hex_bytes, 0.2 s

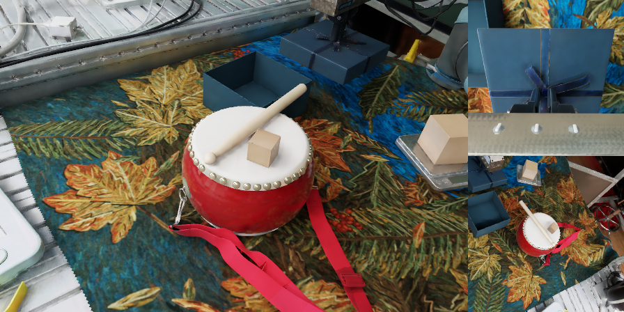R 216 314 697, 0 100 -1, 72 1 70, 9. Camera 445, 4 67 74, 100 -6 0

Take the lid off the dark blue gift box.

8057F47FE800800800FFF
